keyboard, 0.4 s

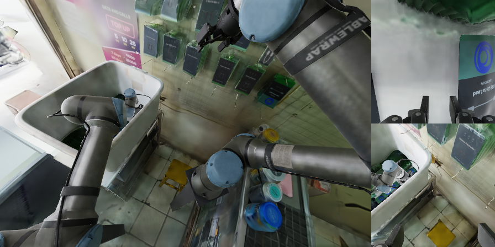R 129 227 515, -20 88 43, 92 2 40, 88. L -229 994 770, 9 98 18, 40 -20 89, 28. Camera 663, 15 80 59, 98 -19 0

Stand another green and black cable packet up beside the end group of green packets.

L> d1 r5 w1 i2 l1
